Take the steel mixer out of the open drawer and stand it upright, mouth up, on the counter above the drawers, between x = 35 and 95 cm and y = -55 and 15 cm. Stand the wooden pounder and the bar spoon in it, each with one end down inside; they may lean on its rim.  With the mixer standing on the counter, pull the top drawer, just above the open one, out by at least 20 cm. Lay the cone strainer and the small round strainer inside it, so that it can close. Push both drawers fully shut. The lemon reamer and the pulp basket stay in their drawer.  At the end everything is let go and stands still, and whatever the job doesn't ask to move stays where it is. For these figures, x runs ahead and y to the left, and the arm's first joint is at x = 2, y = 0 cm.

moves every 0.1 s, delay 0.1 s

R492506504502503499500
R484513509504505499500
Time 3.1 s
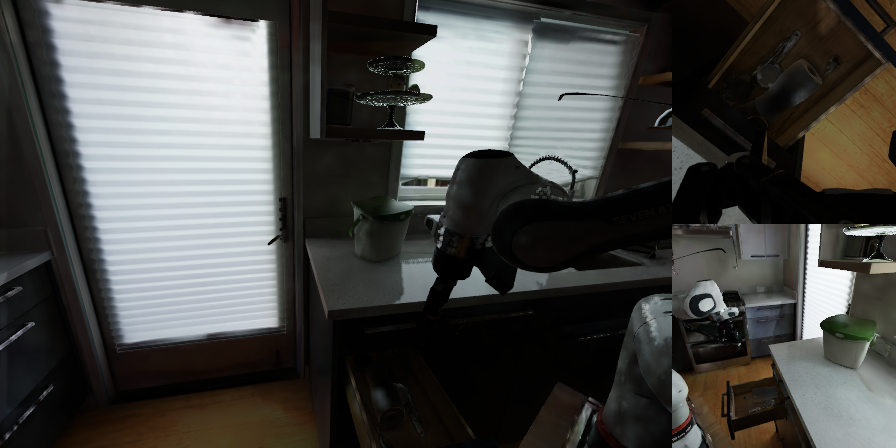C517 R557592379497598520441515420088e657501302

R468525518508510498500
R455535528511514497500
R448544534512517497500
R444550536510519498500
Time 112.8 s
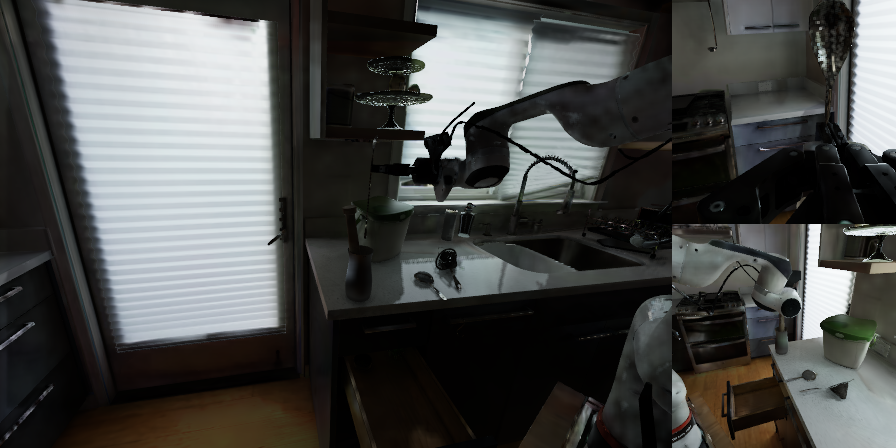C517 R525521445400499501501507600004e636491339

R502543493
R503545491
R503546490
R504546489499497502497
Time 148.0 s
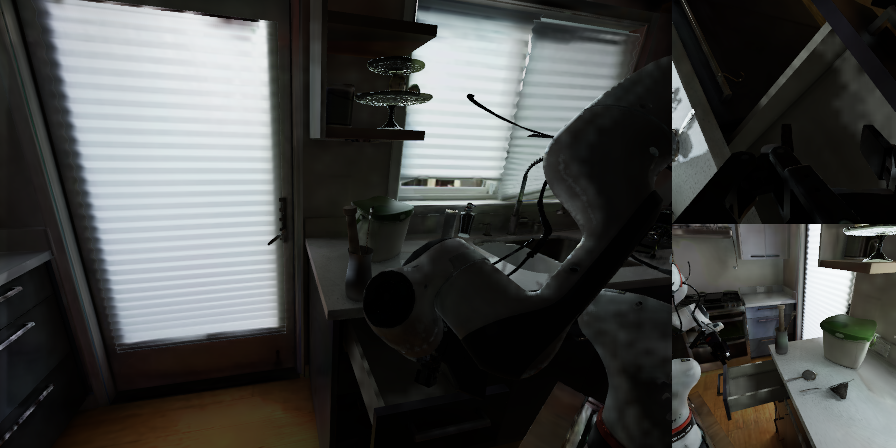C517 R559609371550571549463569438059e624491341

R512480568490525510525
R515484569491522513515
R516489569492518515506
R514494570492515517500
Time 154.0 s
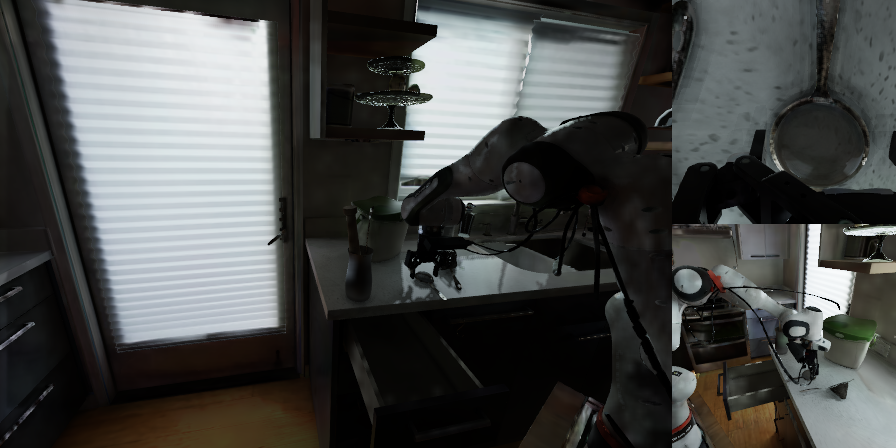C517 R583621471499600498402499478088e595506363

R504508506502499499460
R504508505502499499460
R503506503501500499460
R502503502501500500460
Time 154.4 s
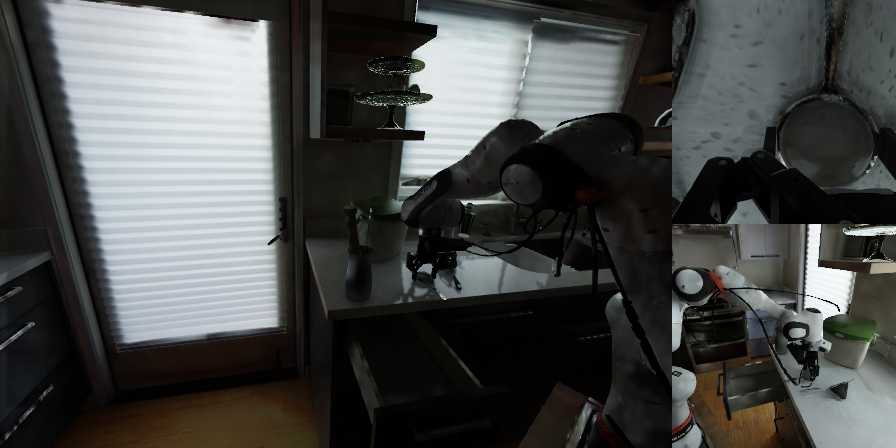C517 R583622473500600500403500477071e594507364

R502505497499500499460
R502504497499500499460
R502504497499500499460
R502504497499500499460
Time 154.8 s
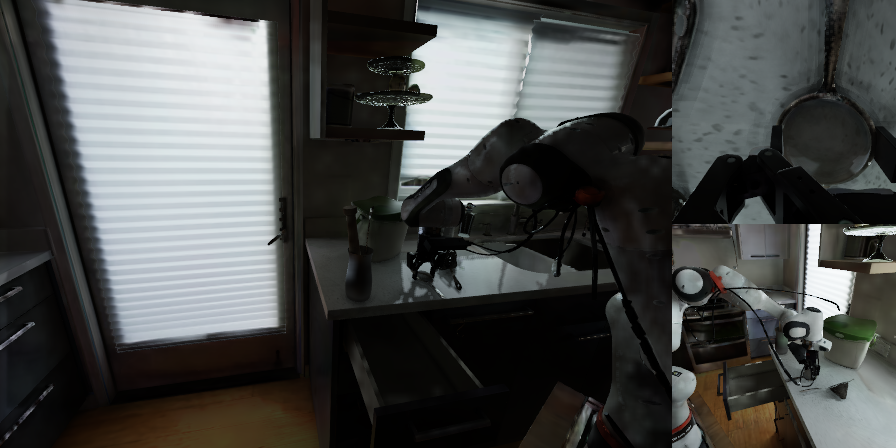C517 R583621473500600501403500477066e594507364

R502504497
R502504497
R502504497
R502504497
R502504497
R502504497
R502500497
R502496497
R502488497
R502480497
R502468497
R502456497
R501453495
R500455493
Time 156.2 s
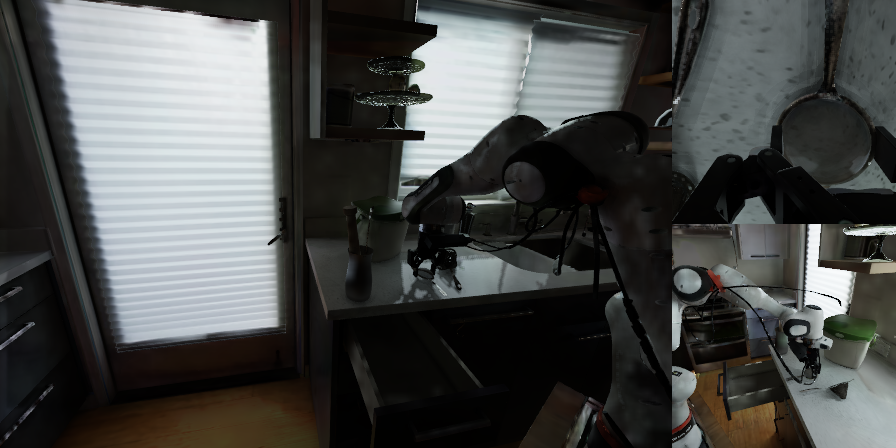C517 R584617474500600502403501476066e595506363

R500465492
R501475491498502499490
R502482492498502499490
R502486492498502498490
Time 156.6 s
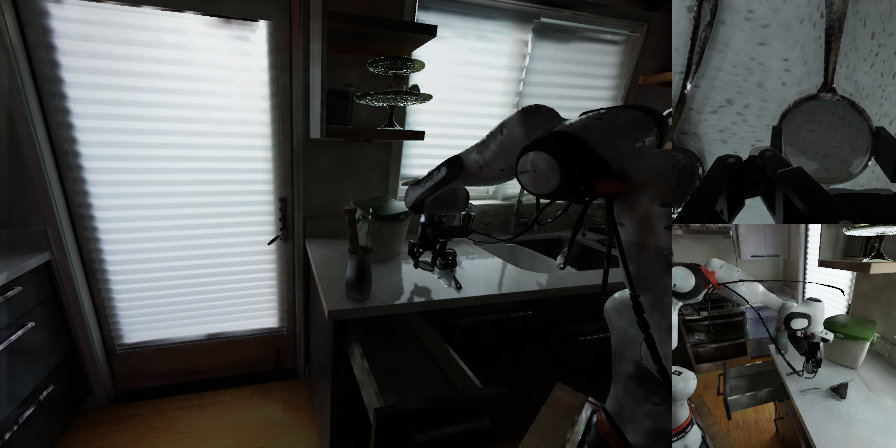C517 R583611475499600502403499475066e599503361

R502487492498503498490
R503487492498503498490
R501488494498502499490
R501490496
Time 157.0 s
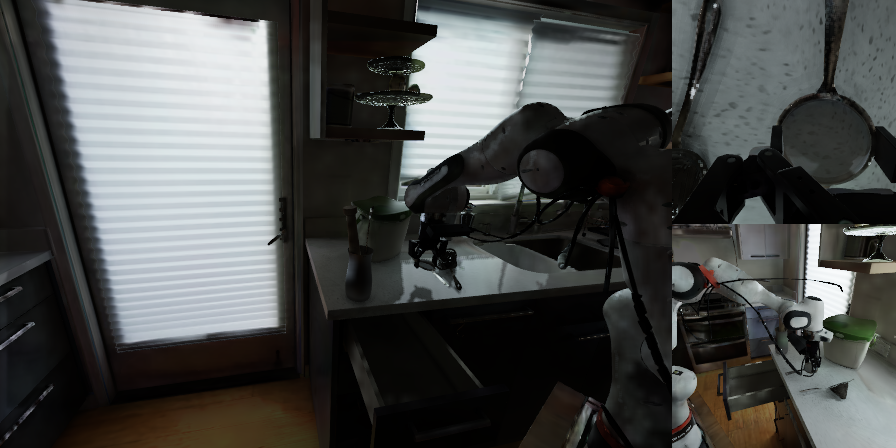C517 R583609473500600501403501476066e600503361

R500494498
R501498500
hold
R500502501
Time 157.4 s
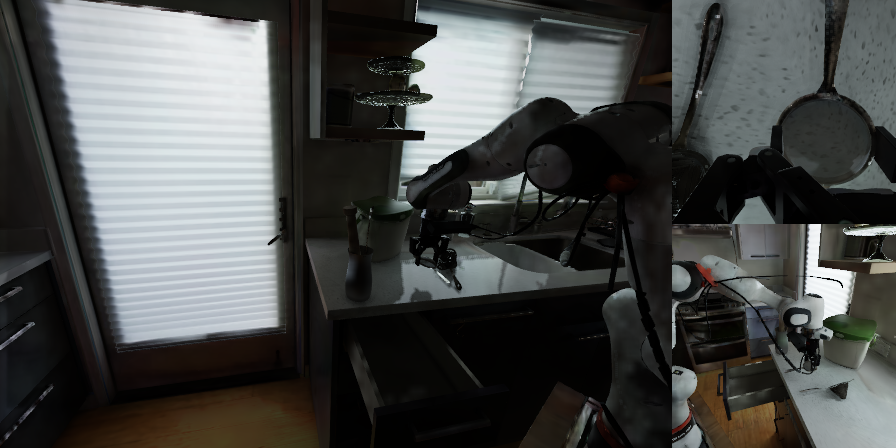C517 R584607472500600500403500477066e601502360

R500502501
R500502501
R500502501
R500502501
R500502501
R500502501
R500502501
R500502501
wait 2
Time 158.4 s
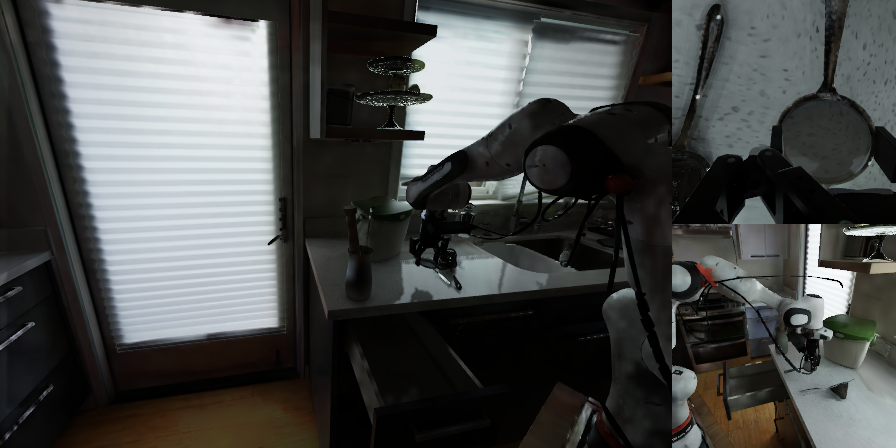C517 R584607472500600500403500477066e601502360

hold
R499499501
R499499502
R495499492500501500490
R491499482500502500490
R483500463500504500490
R478500447500506501490
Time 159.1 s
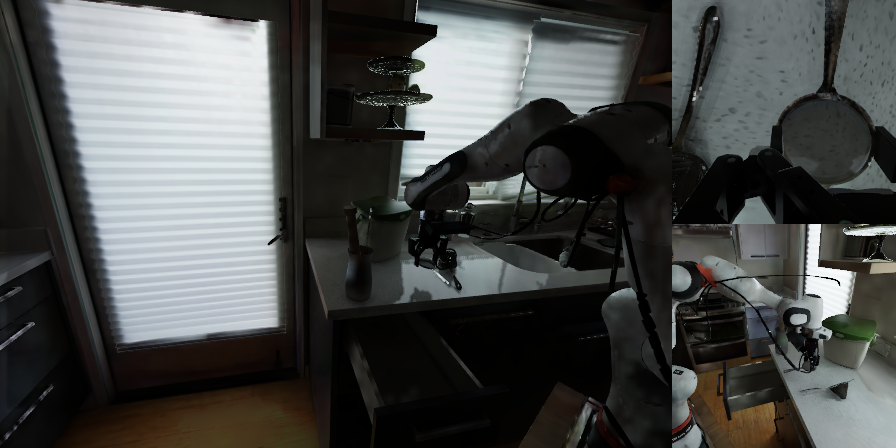C517 R582607471502600500402502478066e602501359

R474500435501507503490
R472501428500508506490
R470503424499508508490
R468505423498508510490
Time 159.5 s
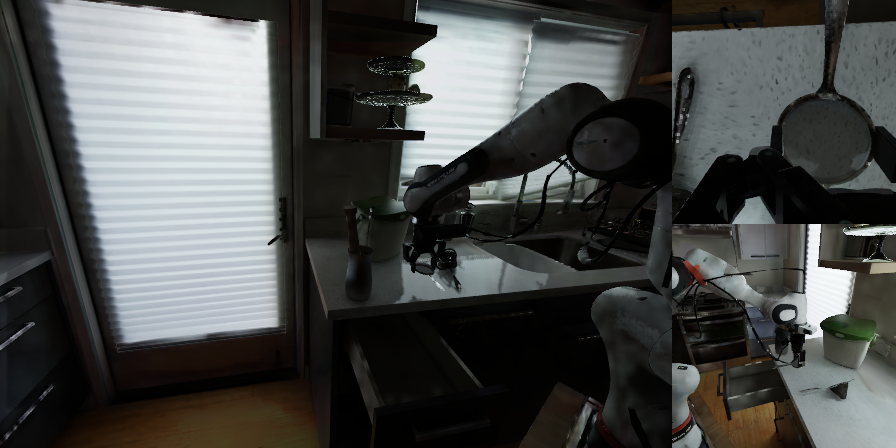C517 R576606457509600502401509485066e611496352

R466506424498508511490
R463506425499508510490
R461508427499508509490
R462509429500509507490
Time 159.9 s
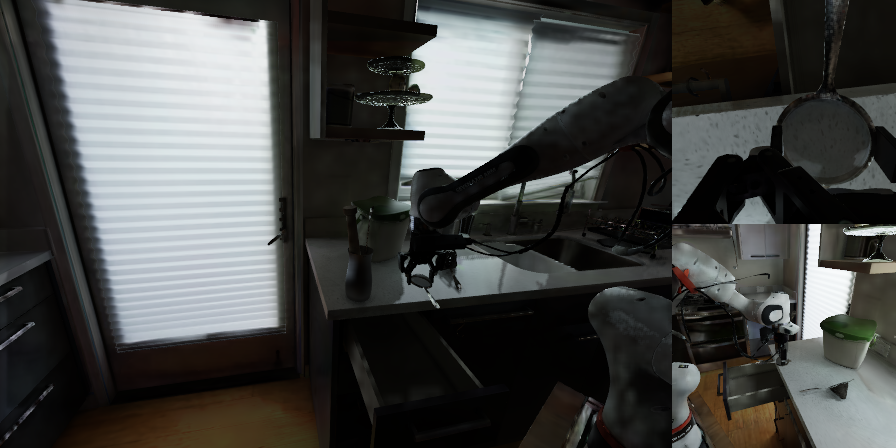C517 R567608437506600500400506494066e631493351

R464514434500509506490
R466519437500510505490
R469529444500510504490
R471538450500510503490
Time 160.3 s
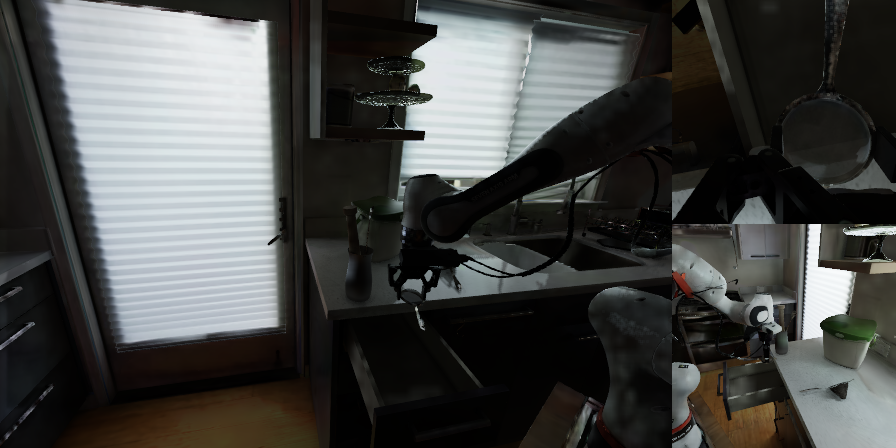C517 R555611419502600500400502503066e636493350

R475550460500509503490
R478560469499508502490
R483569480499507501490
R488574491500506500490
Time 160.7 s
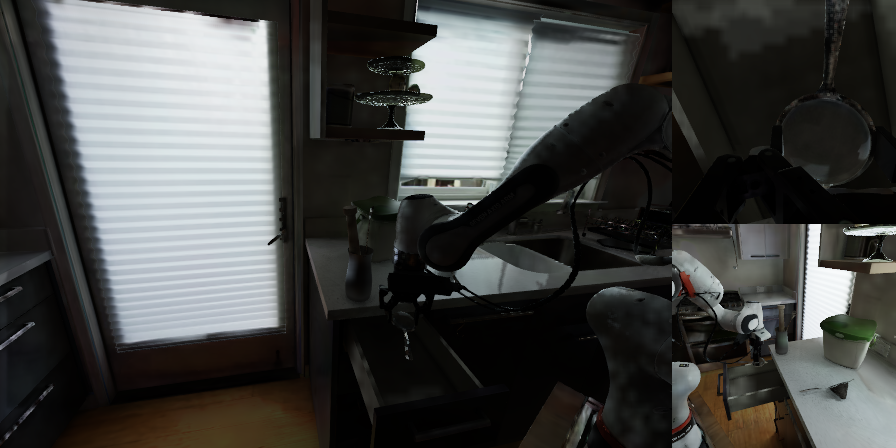C517 R548623407500600499401500511066e628493349

R493574501501504499490
R496573507503502499490
R499564509503501498490
R500555510503500498490
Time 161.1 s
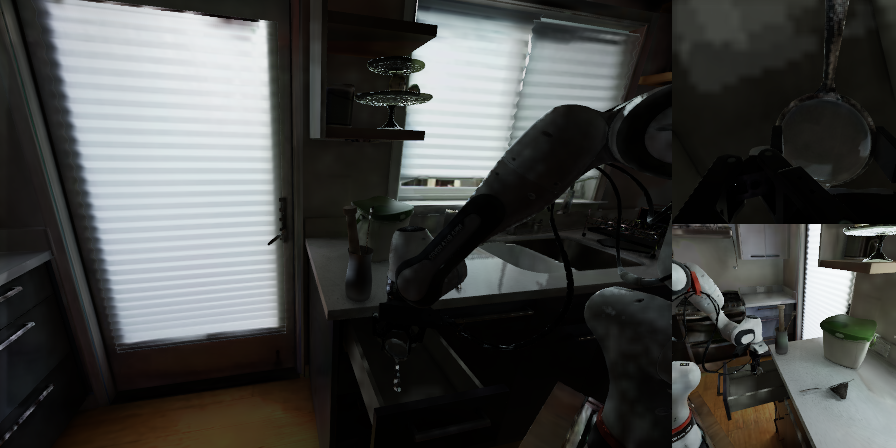C517 R544642403499600497401499517066e605496345

R500543510
R500533510
R500523509
R500517507
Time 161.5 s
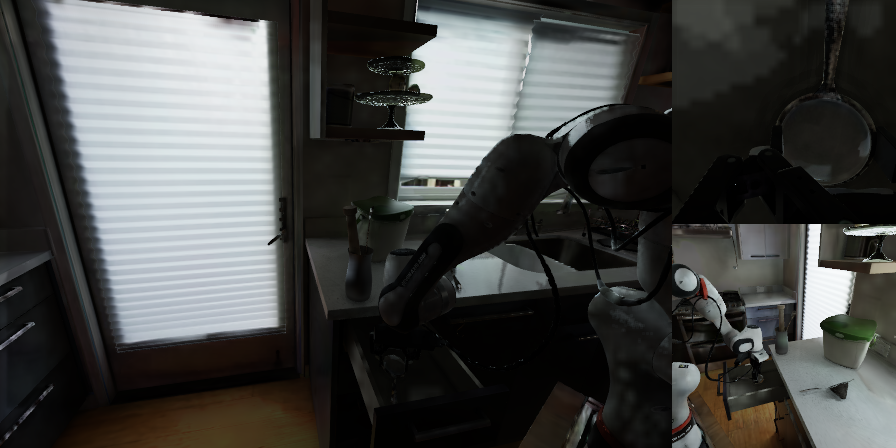C517 R545655404502600499402502517066e590503343

R499512506
R499510505
R500507505
R501505504
